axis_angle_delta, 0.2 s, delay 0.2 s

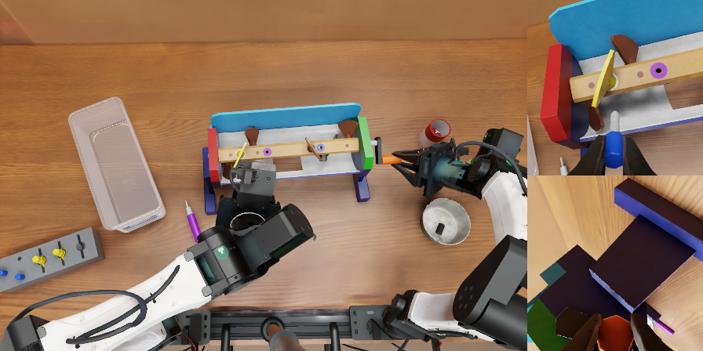R 330 -261 155, 51 66 -55, -71 -5 -70, 21. L 248 65 240, 82 5 -58, -8 -97 -21, 11. Camera 29 40 917, 33 -1 -94, -2 -100 1

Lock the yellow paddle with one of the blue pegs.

right position: 0.7 -0.4 4.8; rotation: -0.35 -0.92 0.17 3.1; gripper: 1.0
left gripper: 0.0
